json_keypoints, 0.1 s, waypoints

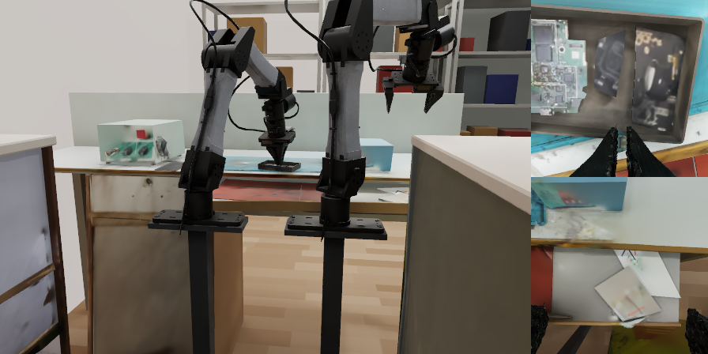R 275 -340 255, 48 2 -88, 2 -100 -2, 94. L 404 11 79, 24 -7 -97, -24 -97 1, 9. Camera -828 -113 300, 97 13 -21, 14 -99 0
{"right": {"points": [217.8, -342.6, 360.0, 274.1, -283.0, 255.5, 276.2, -396.9, 253.8]}, "left": {"points": [375.4, 19.3, 195.7, 400.4, -3.6, 79.7, 407.3, 24.6, 79.2]}}

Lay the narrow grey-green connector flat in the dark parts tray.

{"right": {"points": [218.0, -340.8, 360.1, 274.6, -282.5, 254.9, 275.7, -396.5, 254.2]}, "left": {"points": [382.3, 15.7, 212.7, 417.5, -4.0, 99.0, 422.6, 20.9, 99.1]}}
